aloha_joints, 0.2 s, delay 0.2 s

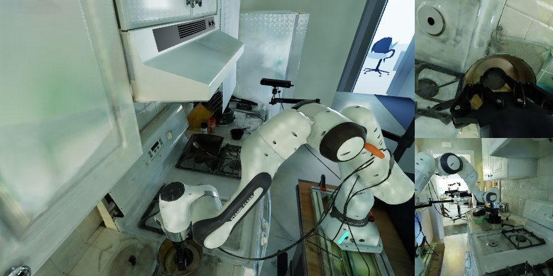R joints 29 37 -1 -98 0 134 9, 584 317 28, -2 0 -100, -34 94 1, 68. Camera 392 683 803, 23 -81 -54, -96 -27 0
[0.502, 0.647, -0.011, -1.717, 0.004, 2.345, 0.154, 0.77]

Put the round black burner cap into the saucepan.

[0.500, 0.681, -0.010, -1.699, 0.008, 2.382, 0.157, 0.32]
